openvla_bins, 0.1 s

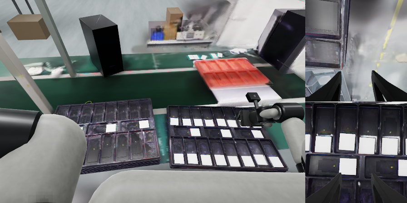R 422 87 709, -3 21 98, 100 2 2, 41. L -441 257 546, -10 70 71, 25 71 -66, 41. Base. Camera 656, 2 -69 -73

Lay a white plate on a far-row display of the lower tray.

128 128 128 128 128 128 119 128 128 128 128 128 128 120 129 132 128
